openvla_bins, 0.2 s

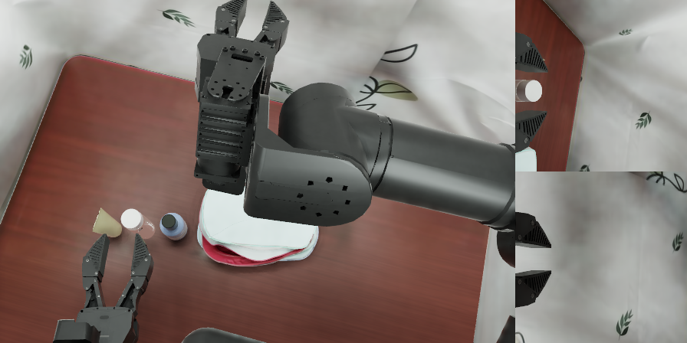R -2 -202 650, 16 -67 73, -98 -20 3, 29. L -222 117 839, -1 -81 58, 100 -1 0, 48. Camera 1018, 0 -27 -96

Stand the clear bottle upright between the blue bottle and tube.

done
